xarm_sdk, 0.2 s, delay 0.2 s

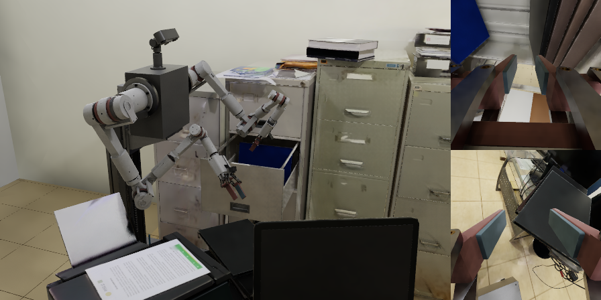R 440 -191 263, 67 -39 -63, -24 -92 32, 56. L 340 348 280, -53 15 -84, -2 -99 -16, 26. Camera 902 -1615 1007, -32 88 -34, 94 34 0
right.set_servo_cartesian([440.1, -191.2, 262.5, 153.1, -44.8, 5.2])
right.set_gripper_position(606)
left.set_servo_cartesian([339.6, 348.2, 279.7, -168.9, 31.7, 4.6])
left.set_gripper_position(278)

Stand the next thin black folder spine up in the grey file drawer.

right.set_servo_cartesian([412.4, -239.3, 189.4, 109.6, -20.9, 36.6])
right.set_gripper_position(613)
left.set_servo_cartesian([339.5, 348.3, 279.9, -168.9, 31.7, 4.6])
left.set_gripper_position(284)
